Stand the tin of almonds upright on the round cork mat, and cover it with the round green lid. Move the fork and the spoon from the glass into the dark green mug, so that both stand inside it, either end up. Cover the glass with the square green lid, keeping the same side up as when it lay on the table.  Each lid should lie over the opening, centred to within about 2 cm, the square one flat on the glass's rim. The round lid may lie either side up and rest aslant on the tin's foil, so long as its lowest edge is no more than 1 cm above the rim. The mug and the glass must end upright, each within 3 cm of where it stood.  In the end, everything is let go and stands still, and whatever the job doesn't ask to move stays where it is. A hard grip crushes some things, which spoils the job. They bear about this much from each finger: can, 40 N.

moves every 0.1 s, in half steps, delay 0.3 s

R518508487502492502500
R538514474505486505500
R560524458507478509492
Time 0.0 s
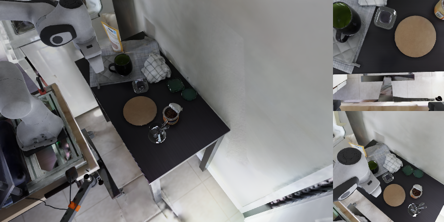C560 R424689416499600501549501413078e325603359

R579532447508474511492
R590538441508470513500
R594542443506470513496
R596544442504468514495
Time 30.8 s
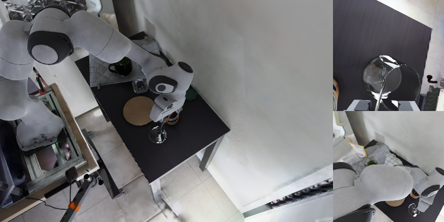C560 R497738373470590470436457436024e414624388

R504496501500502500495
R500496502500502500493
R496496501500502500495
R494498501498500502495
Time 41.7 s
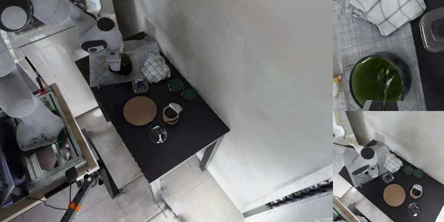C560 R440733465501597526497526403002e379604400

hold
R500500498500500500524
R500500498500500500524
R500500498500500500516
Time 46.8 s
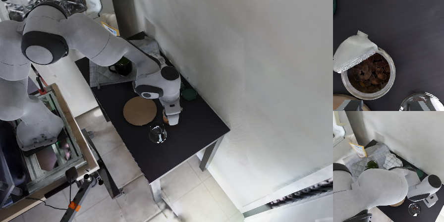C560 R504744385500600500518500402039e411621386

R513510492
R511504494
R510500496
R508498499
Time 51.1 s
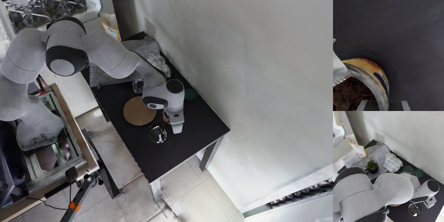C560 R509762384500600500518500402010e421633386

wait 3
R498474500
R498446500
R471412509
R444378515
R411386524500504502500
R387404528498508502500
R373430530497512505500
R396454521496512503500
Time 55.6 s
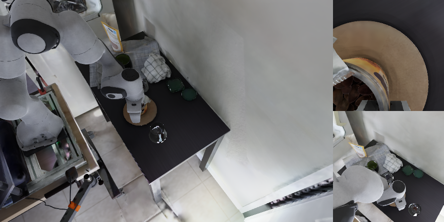C560 R464759398501600500501500400010e403614391

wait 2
R500498500500500502525
R500498500500500502525
R498498500500500502517
hold
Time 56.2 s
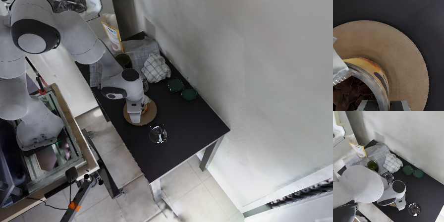C560 R464759398501600500501500400013e403615392

hold
hold
hold
hold
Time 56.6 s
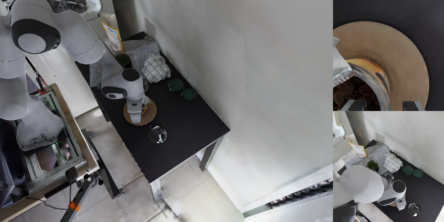C560 R465759398500600500501500400032e403615392

R500474500
R500448500
R515410506
R530376507
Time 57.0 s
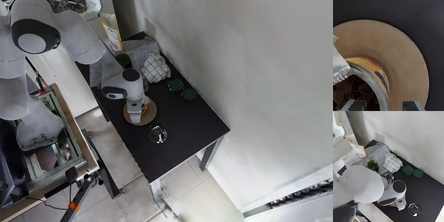C560 R464759398500600500501500400032e403614391

R553390518499498496495
R569420526499498496495
R580458530
R560488521496498499505
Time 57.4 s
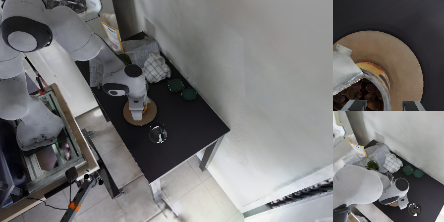C560 R468750398499600501500501400032e399611390

R566508520494488501500
R574518523494480501500
R589522526494472501500
R600524531494468501500
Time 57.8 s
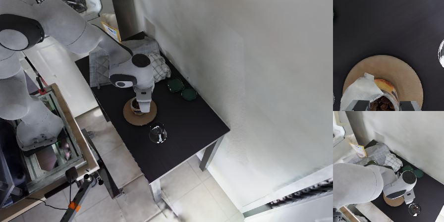C560 R478741402501600503500503400026e396609389

R606524530494468499500
R608524528496468499500
R582522517496474501500
R582522517496474501500
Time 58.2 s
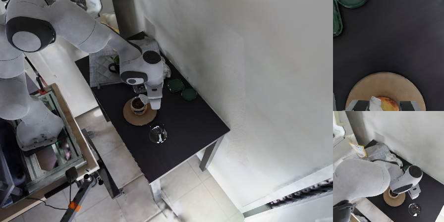C560 R489741407500600502509502400026e402614392

R586520519496472501500
R597518523496468499500
R580516518496474499500
R582522519496476499500
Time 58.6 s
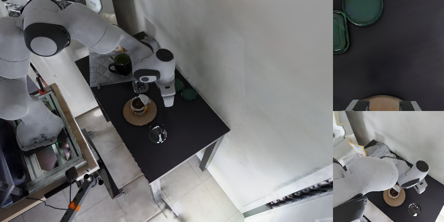C560 R499743410500600502518502402026e408620394

R586526521496476499500
R595528523496474499500
R578524518496480499500
R580536518496484499500
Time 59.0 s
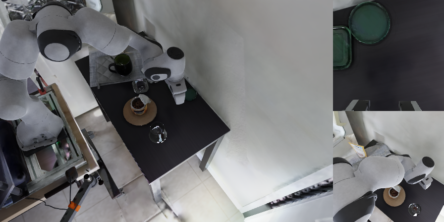C560 R511745414500600502530502404026e415628395

R582544519496488499500
R584548521496490499500
R574544519496492499500
R557550513496492499500
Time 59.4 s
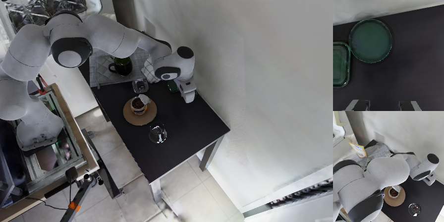C560 R521748417499600502535502407026e421637396

R542550508498492498500
R531548505497494496500
R525542504497494496500
R521534503497494496500
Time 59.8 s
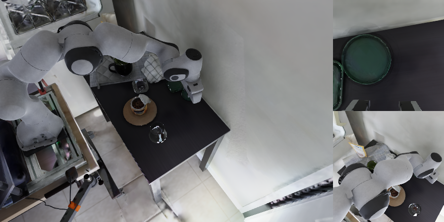C560 R529754419499600501536502407026e426647397

R519528505497494496500
R517524505497494496500
R517522505497494496500
R517522503497494496500
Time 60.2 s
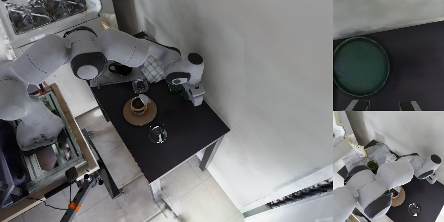C560 R531760419498600502536502407026e429653397

R517522503497494496500
R515516504497494496500
R513510504497494496500
R513506504497494496500
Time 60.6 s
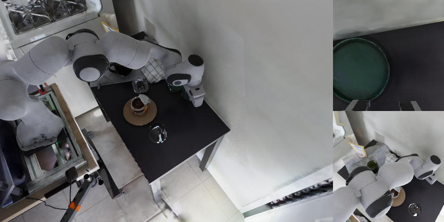C560 R532762420499600502537502407026e429656397

R511502502497494496500
R511502502497494496500
R509502503497494496500
R508504501497494496500
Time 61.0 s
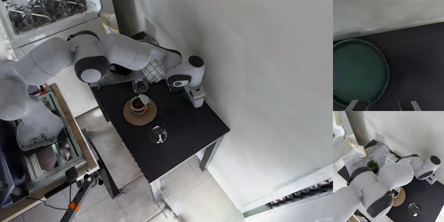C560 R533764420499600502537502407026e430658397

R506504501498496498500
R504504499
hold
hold
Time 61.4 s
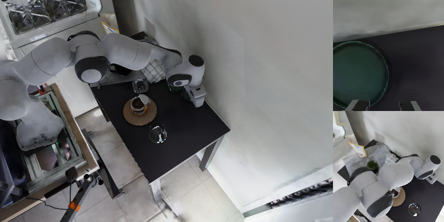C560 R533764420499600501538501407026e430658397

hold
hold
hold
R504502501
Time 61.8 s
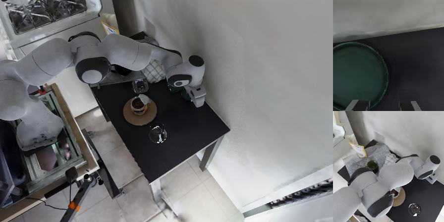C560 R534765420500600500539500408026e430660397

R509508505
R513518506
R517530507
R513540506
R511544504
R507542503
R504536501
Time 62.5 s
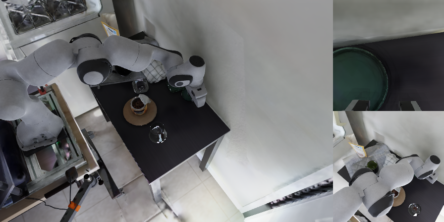C560 R536766421501600501539500408026e431662398

R502526502
R502518502
R501510504
R498510502
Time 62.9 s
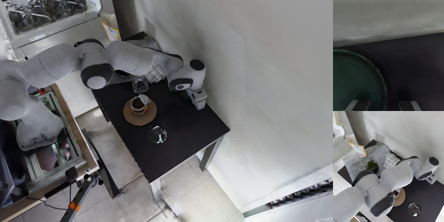C560 R536773421501600500539500408026e432668398

R496510503
R496510503
R496510503500500502495
R496510503498500502495
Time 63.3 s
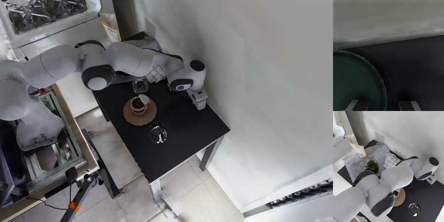C560 R537773421501600500539500408026e432670398

R496510501498500502493
R496510499498502502493
R496510499500502502493
R495510497498502502495
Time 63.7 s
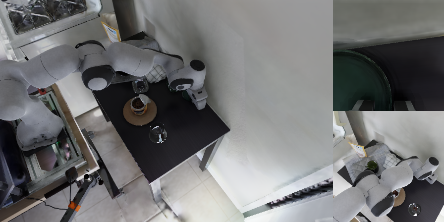C560 R537773422501600500540500408018e432670398

R494510499500502502495
R494510499498502500495
R494510499
R494510499
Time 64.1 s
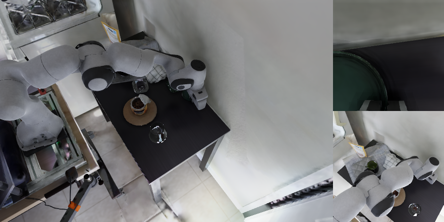C560 R537773422500600501540500408004e432671397

R494510499
R491492495498502500506
R487476494
R485452492
R482428491
R478388487
R475354486
R472332486
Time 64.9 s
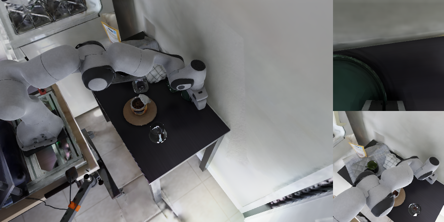C560 R537773422500600501540500408003e432670397

R465324485
R463366486
R464416488
R466460487
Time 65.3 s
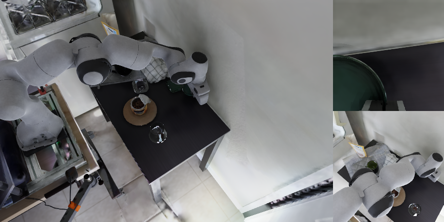C560 R538758421502600501539500408003e430660397

R470486489
R476490492
R481484493
R485482494
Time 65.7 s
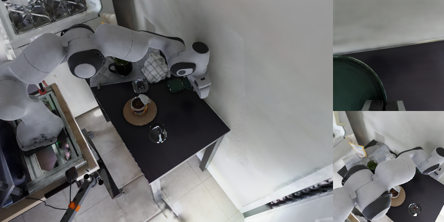C560 R536745421501600501539501408003e428650396

R483484497
R483494497
R486504498
R492512499
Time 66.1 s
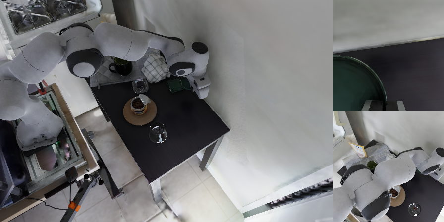C560 R536744420501600500539500408003e427648396

R498512500
R504508501
R506504501
R509502503
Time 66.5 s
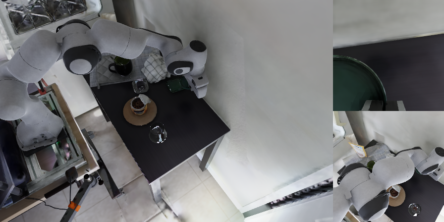C560 R533743419500600500539500408003e426645396

R509502503
R507502503
R509502503
R507502503
R507502503
R504504501
R504506501
R502506502
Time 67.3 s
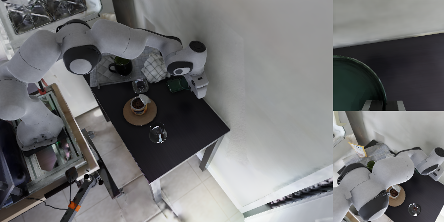C560 R533743419500600500539499408003e426645396

hold
hold
hold
R498496498
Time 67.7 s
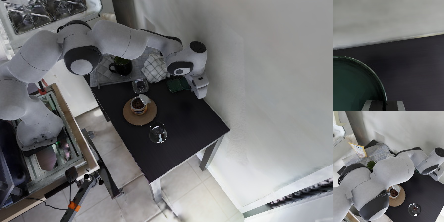C560 R534744420501600500539499408003e426646397

R498496498
R496496499
R496496499
R472492490
R449488482
R421486472504500497500
R399482465505500493500
R383478462507498491500
